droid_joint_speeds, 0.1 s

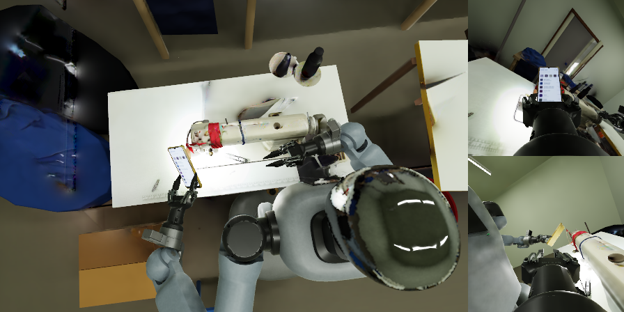R joints -65 60 9 124 37 -38 -60, 207 96 256, -17 98 -5, 89 14 -43, 29. L joints 149 -74 -81 -126 -80 6 49, 199 374 224, 93 -30 -23, -12 -80 59, 76. Camera 75 217 1136, 18 -1 -98, -12 -99 -1

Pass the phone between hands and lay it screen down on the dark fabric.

[0.03, -0.16, -0.15, -0.01, 0.58, 0.22, 0.35, 0.71, -0.07, -0.12, 0.20, -0.09, -0.05, -0.12, 0.30, 0.65]
